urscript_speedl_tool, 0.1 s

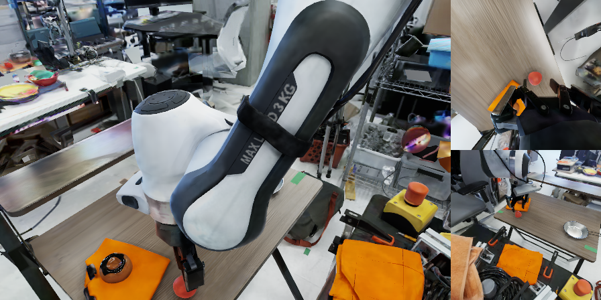R -73 498 334, 1 100 -1, 41 -1 -91, 64. Camera 562, 0 56 83, 100 0 0

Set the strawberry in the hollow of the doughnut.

speedl(in_tool([-0.003, 0.000, 0.039, 0.00, 0.00, 0.00]), a=5)
rq_move(70)
